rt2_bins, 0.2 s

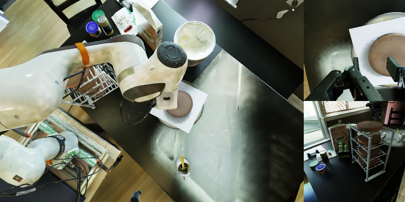R 504 -343 325, -17 -4 -98, 97 -15 -17, 50. Camera 430 -375 968, 7 9 -99, 54 -84 -4

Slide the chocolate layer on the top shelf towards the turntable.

0 127 160 149 124 140 151 97
